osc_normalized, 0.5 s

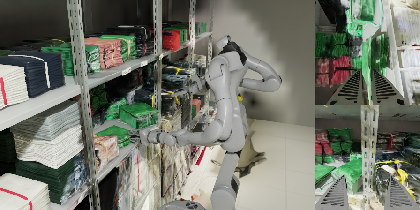R 361 -264 227, 94 -2 -35, -2 -100 0, 119. L 514 187 57, 94 -26 -24, -23 6 -97, 25. Camera -263 1664 870, 35 -87 -34, -93 -37 0

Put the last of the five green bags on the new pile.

[0.000, 0.000, 0.000, 0.000, 0.000, 0.000, -0.98, -0.299, -0.336, 0.155, 0.105, 0.231, -0.127, 0.05]
